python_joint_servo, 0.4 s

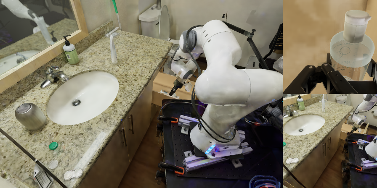R joints -85 79 -3 -83 51 141 -105, 540 88 -357, -18 43 -89, -85 38 35, 58. Camera -356 276 608, 68 4 -73, 6 -100 0
arm.servo_j([-1.476, 1.372, -0.053, -1.452, 0.883, 2.458, -1.827])
arm.gripper.move(0.058)

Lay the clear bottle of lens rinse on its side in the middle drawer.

arm.servo_j([-1.487, 1.473, -0.041, -1.336, 0.881, 2.460, -1.842])
arm.gripper.move(0.080)
